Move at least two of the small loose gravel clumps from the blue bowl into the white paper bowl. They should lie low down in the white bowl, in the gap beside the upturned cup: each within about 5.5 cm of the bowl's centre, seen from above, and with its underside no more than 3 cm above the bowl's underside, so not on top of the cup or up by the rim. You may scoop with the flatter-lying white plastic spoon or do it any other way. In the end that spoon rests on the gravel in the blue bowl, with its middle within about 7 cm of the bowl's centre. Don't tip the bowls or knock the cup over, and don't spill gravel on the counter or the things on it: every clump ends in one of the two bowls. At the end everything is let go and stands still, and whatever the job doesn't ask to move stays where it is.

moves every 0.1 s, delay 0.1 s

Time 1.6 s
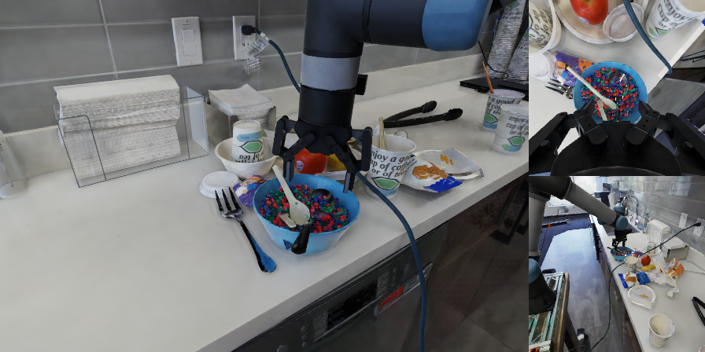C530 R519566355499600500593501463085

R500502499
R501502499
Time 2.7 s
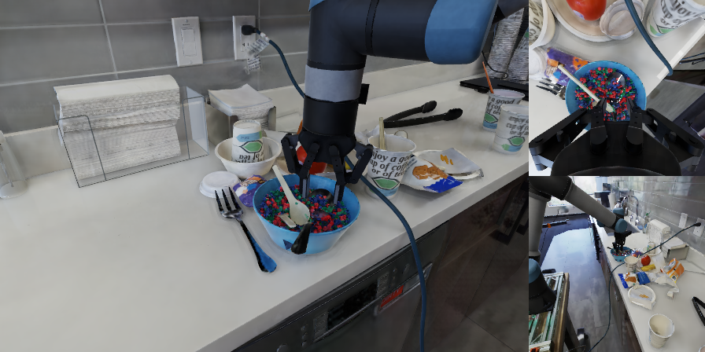C530 R521570355500600500594500466034

R501510501500500500493
R501511501
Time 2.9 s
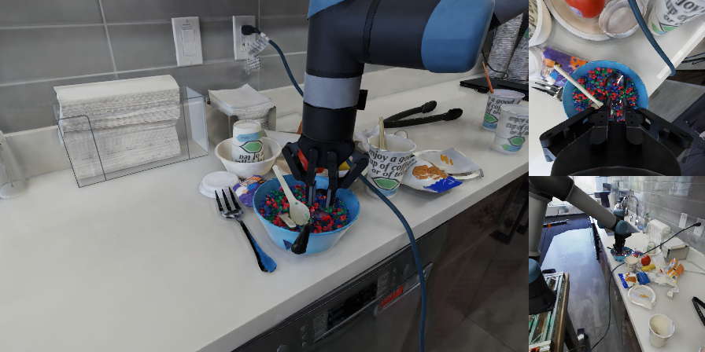C530 R521572355500600500594500465020

R500511501
R501508500
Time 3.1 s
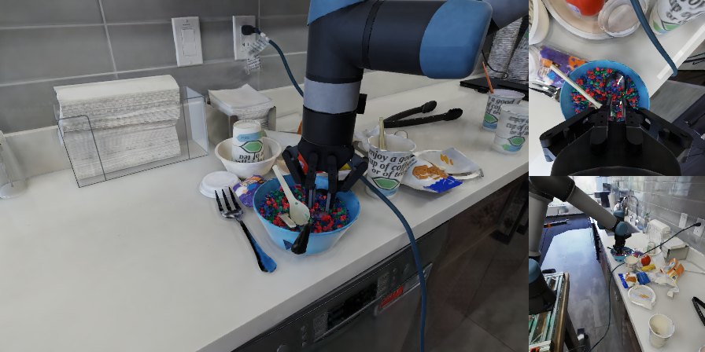C530 R521574355500600500594499466020

R501504500
R501502500
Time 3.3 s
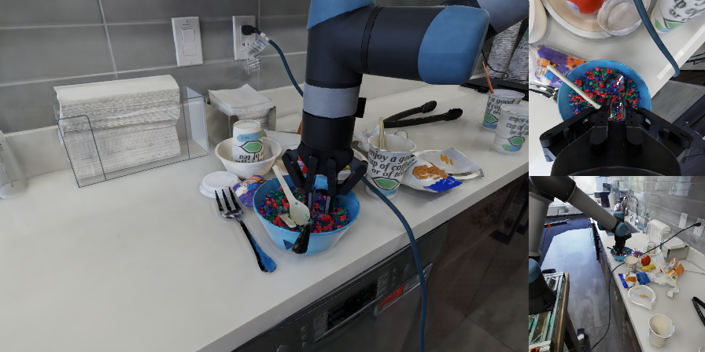C530 R521575355500600500594500466020

hold
hold
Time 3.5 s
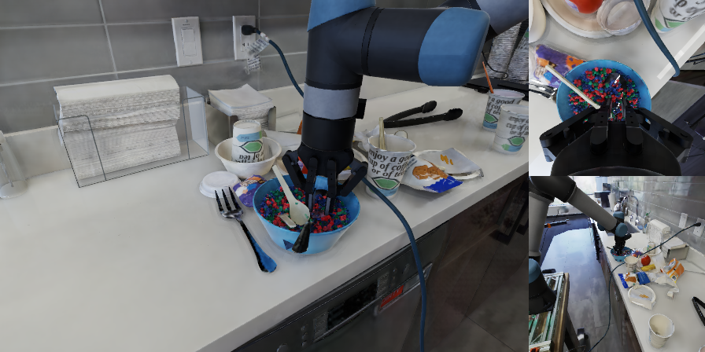C530 R521575355500600500594500466020

hold
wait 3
R500500500500500500480
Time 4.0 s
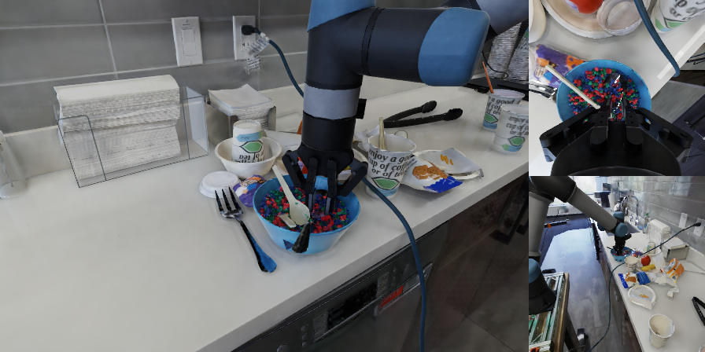C530 R521575355500600500594500466020

R500500500500500500480
R500500500500500500482
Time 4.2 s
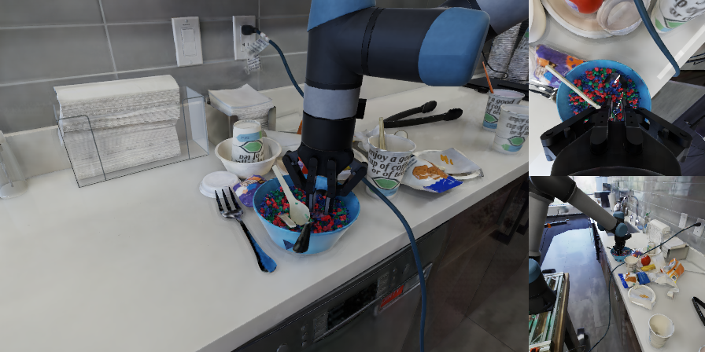C530 R521575355500600500594500466014

R500500500500500500491
R500500500500500500491
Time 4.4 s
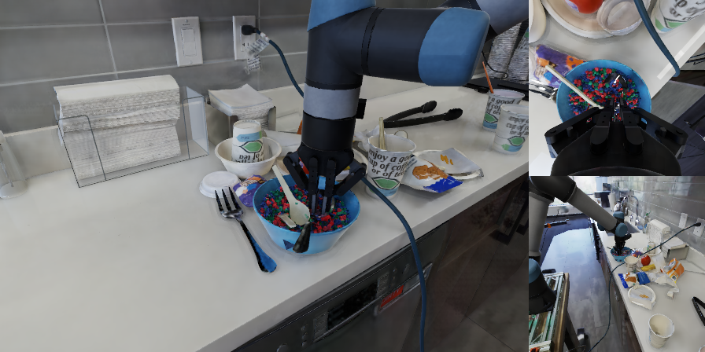C530 R521575355500600500594500466009

R500500500500500500491
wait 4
R500494500
R500488500
R500483501
R499481501
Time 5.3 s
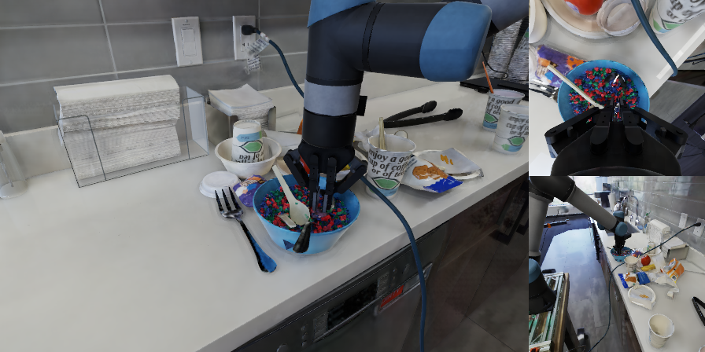C530 R521574355501600499594499466009

R499480501
R499479501
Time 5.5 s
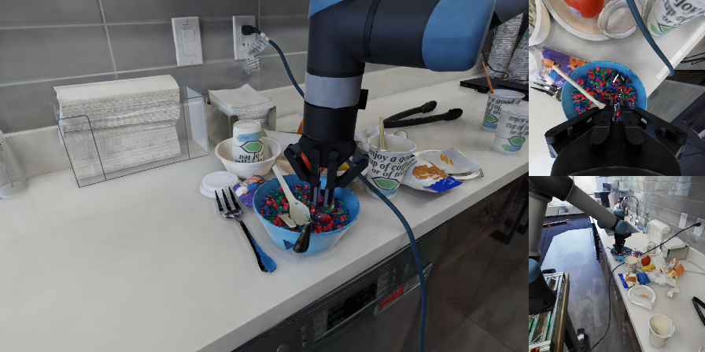C530 R522571355501600499594499466009

R499479501
R498480501
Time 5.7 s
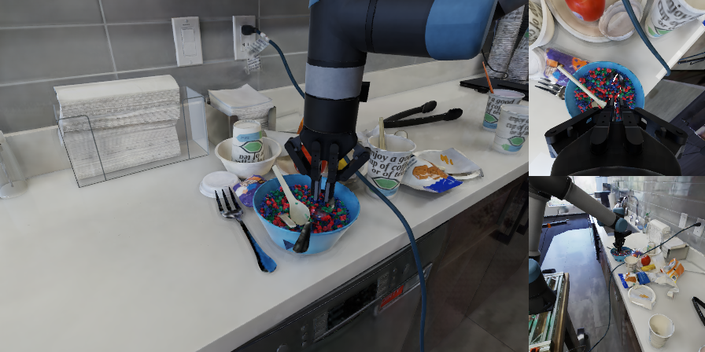C530 R522568355501600499594499466009

R498486501
R498492501
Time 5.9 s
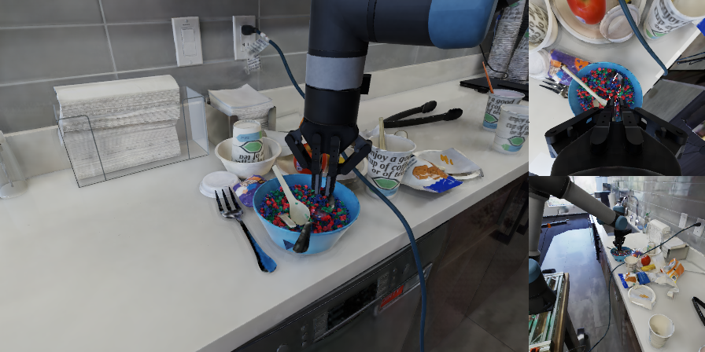C530 R522565355501600499594499466009

R499496501
R499496501
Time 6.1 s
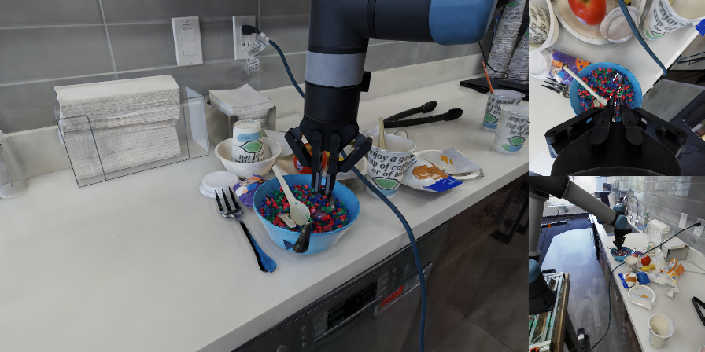C530 R522565355501600499594499466009

R499497501
R499498500
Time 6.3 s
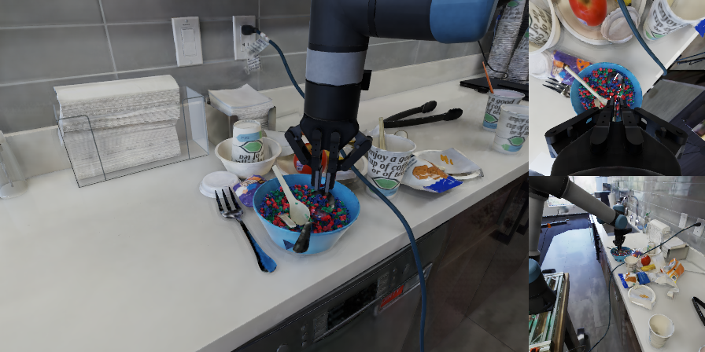C530 R521564355501600500594499466009

hold
hold
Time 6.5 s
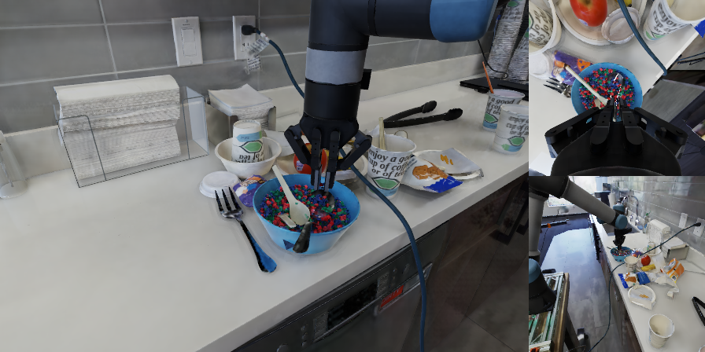C530 R521564355500600500594499466009

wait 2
R496499505501498501491
R486499518503492501491
R472499536506484502491
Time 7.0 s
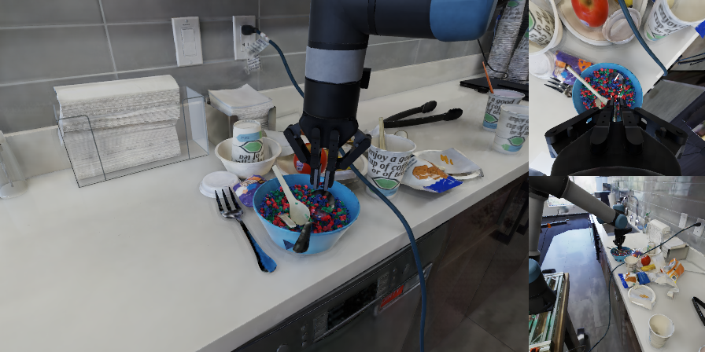C530 R520563356500600501594500467009

R461500552509477501491
R455501562511472501491
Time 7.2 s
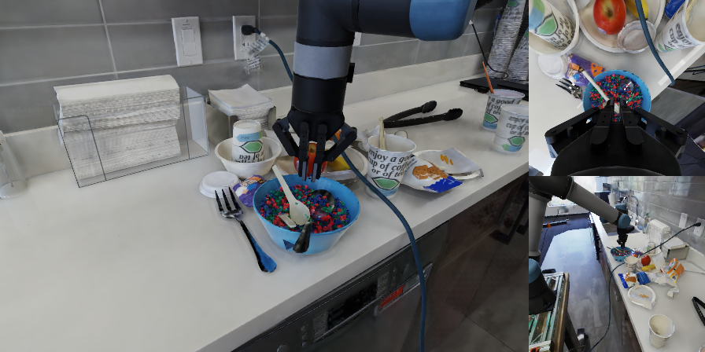C530 R517563361499600503597502474009

R453502566513470500491
R456503565513471499491
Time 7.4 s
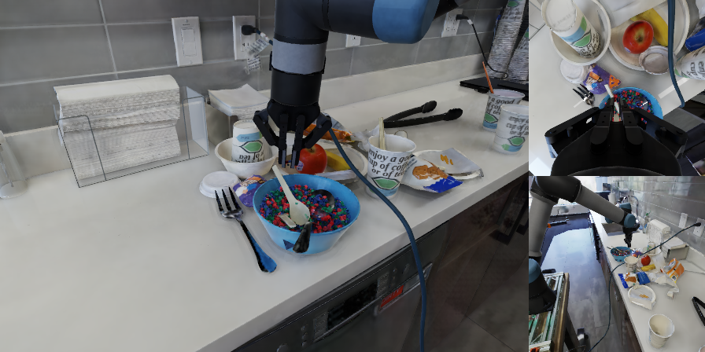C530 R506562375496599512600504495009

R462504559512474498491
R471504548509479497491
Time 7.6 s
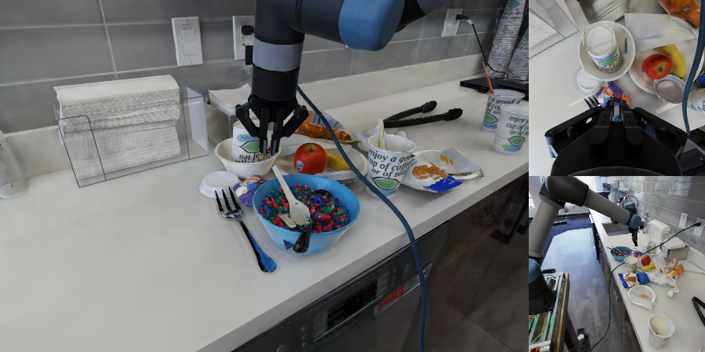C530 R498562386494598519599504514009

R482505531506486498491
R492505514502494498491
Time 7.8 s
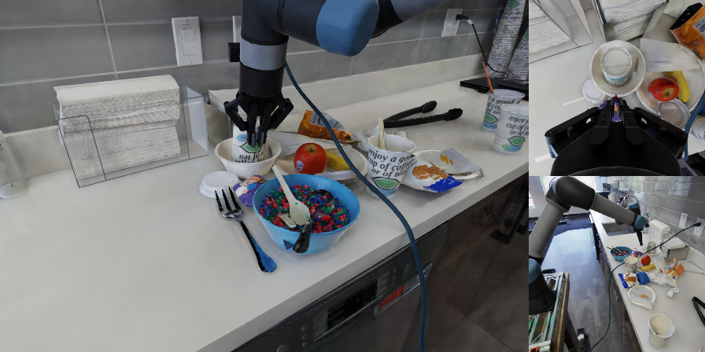C530 R493562394492597524596501526009

R499505504
R501504501
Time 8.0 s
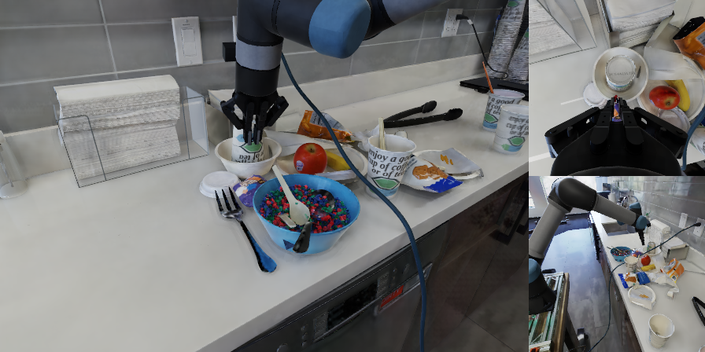C530 R492562396492597525596500530009

R501505500
R501505500
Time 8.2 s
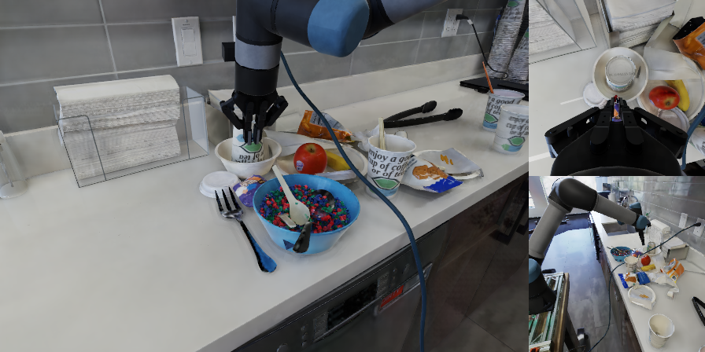C530 R492562396493597525596500530009

R501503500
hold
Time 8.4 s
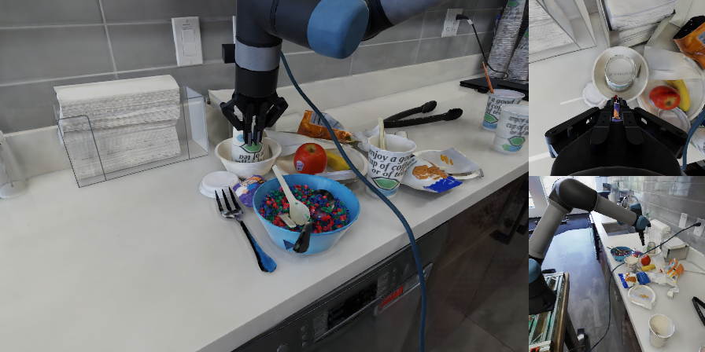C530 R492563396493597524596500530009

hold
R501514505
R502537514
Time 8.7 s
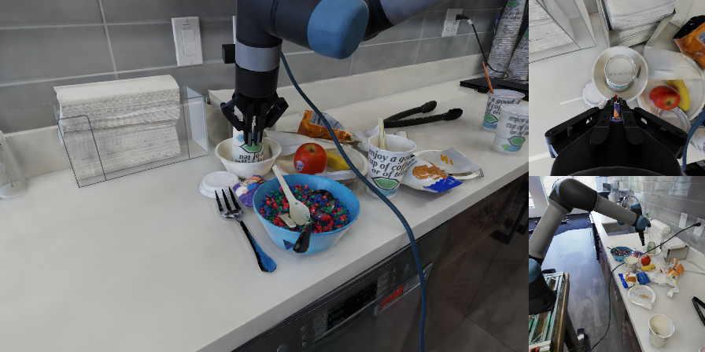C530 R492563396493597524596500530009

R502547518
R502532512
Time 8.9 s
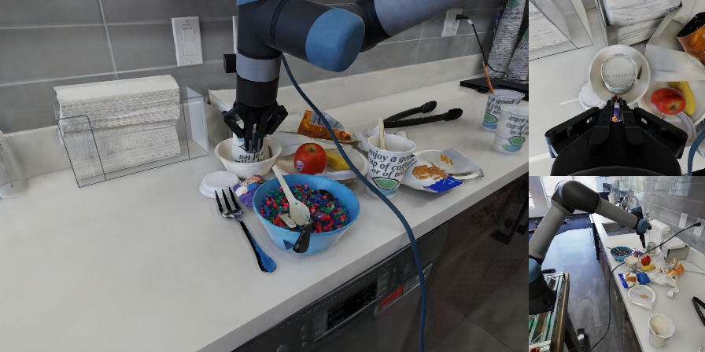C530 R492570399493597524596500530009

R501511503
hold
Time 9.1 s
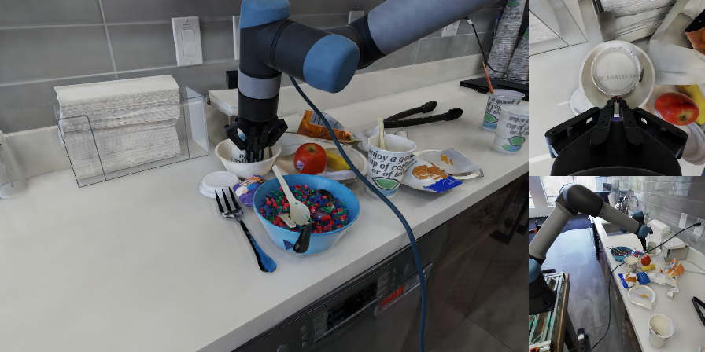C530 R493576401493597524596499529009

hold
hold
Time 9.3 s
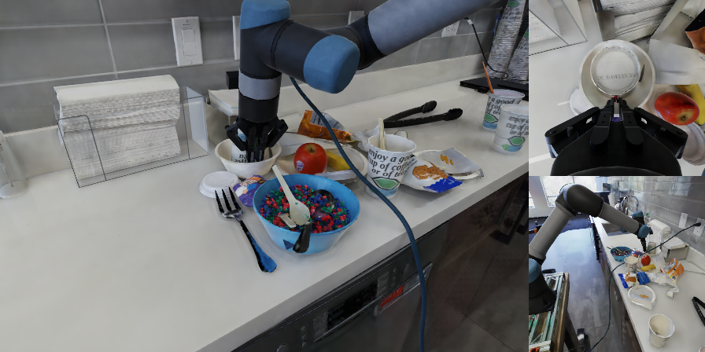C530 R493576401493597524596499530009

hold
R499499500500500501514
R499499500500500501506
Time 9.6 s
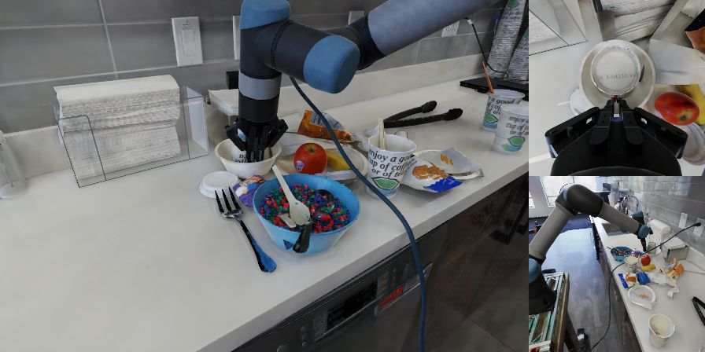C530 R493576401493597524596499530009

R500499500500500501506
hold
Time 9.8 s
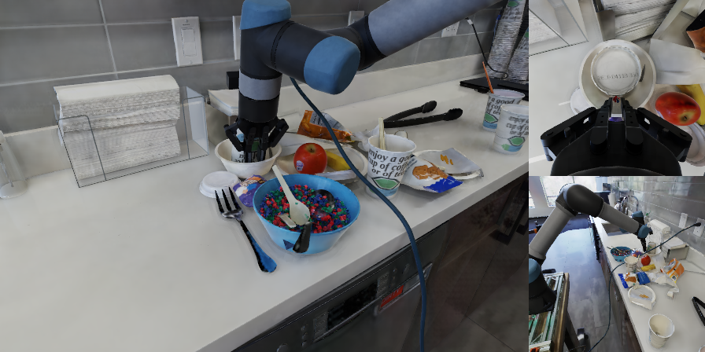C530 R493576401492597524596500530017

hold
hold
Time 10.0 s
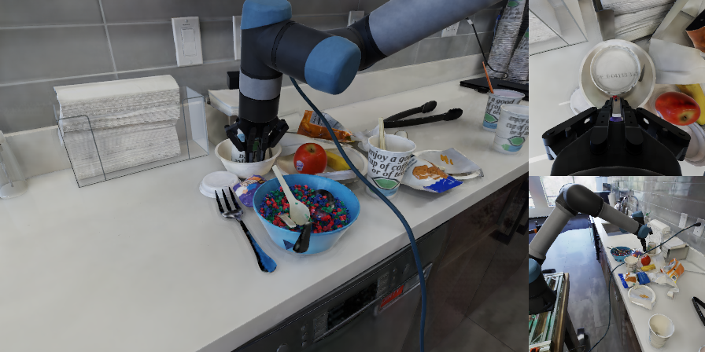C530 R493576401492597524596500530015

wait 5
R500494499
R501488497
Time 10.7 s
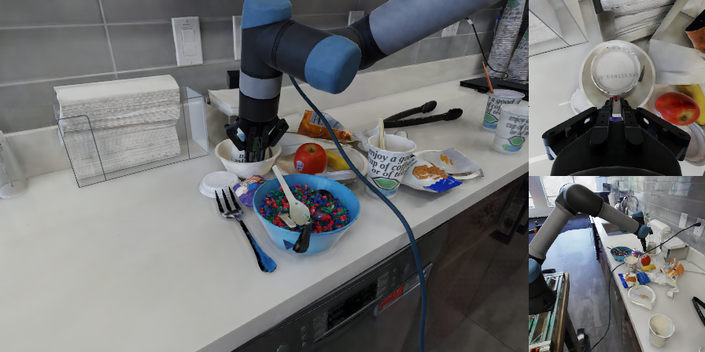C530 R493575401492597524596500530015

R501484496
R501484495
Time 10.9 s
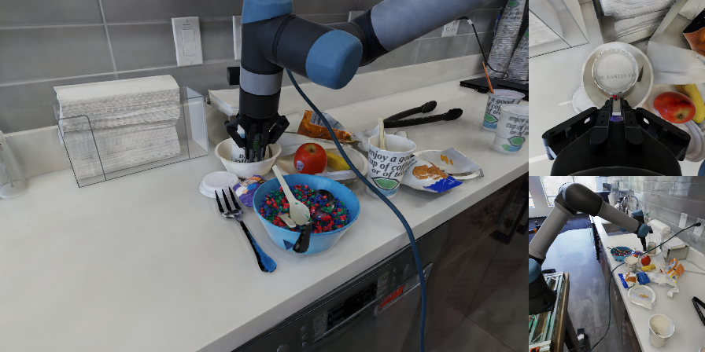C530 R493573401492597524596500530015

R500488496
R500487495
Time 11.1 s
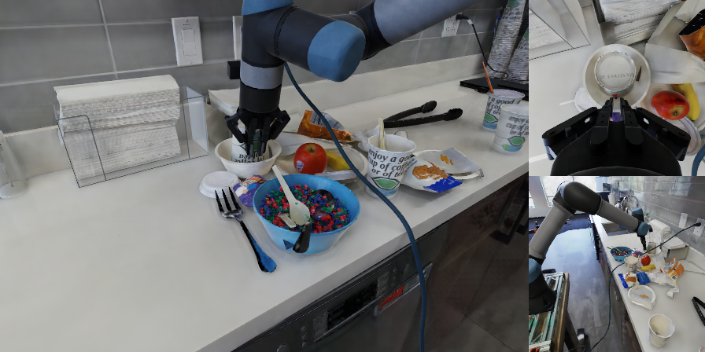C530 R493570400492597524596501530015

R500487495
R501484494
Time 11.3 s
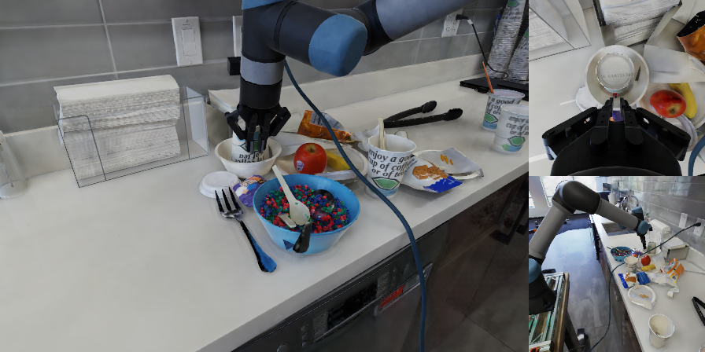C530 R493568400492597524596501530015

R501484494
R500487495
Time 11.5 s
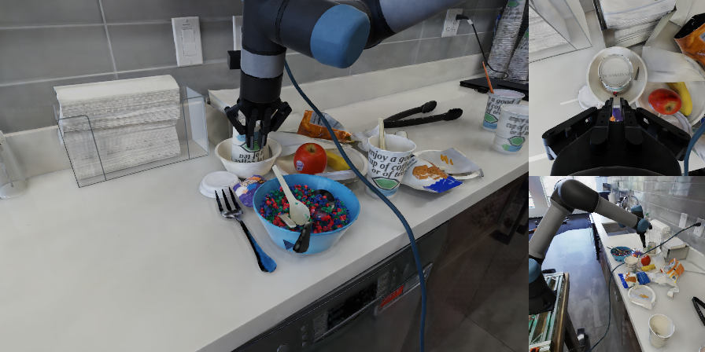C530 R494565399492597524596501530015

R500493497
R499498498
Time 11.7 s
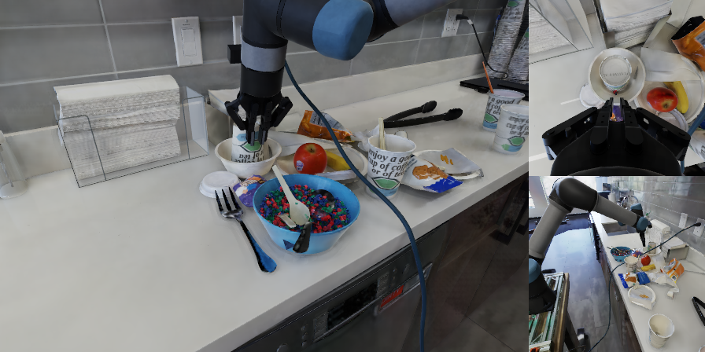C530 R494563398492597524596501530015

hold
hold
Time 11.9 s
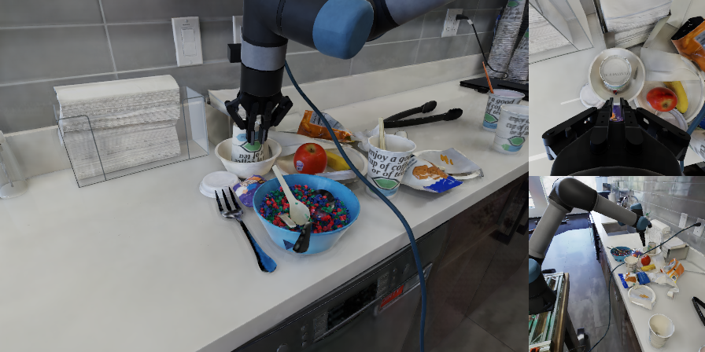C530 R494563398492597524596500530015

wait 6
R506501492499497498500
R522502470495490496500
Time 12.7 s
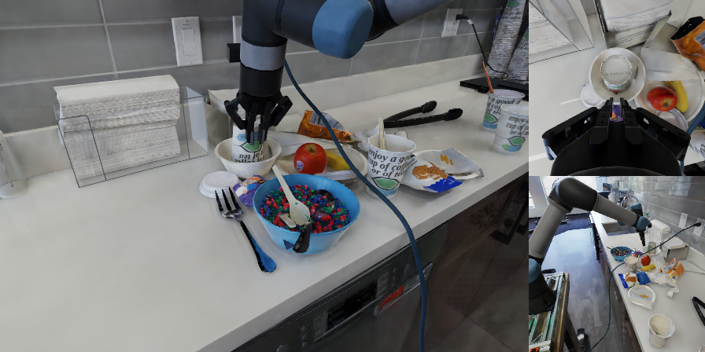C530 R494563398492597524595500530015

R544504442491481493500
R563505419487474492500
